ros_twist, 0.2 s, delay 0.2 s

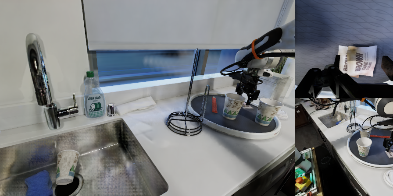R 640 -293 44, -2 -2 -100, 97 -23 -1, 67. Camera 146 547 392, 84 -36 -41, -37 -93 5

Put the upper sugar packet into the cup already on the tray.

twist: {linear: {x: 0.001, y: 0.000, z: -0.016}, angular: {x: 0.01, y: -0.01, z: -0.02}}
gripper: {position: 0.067}
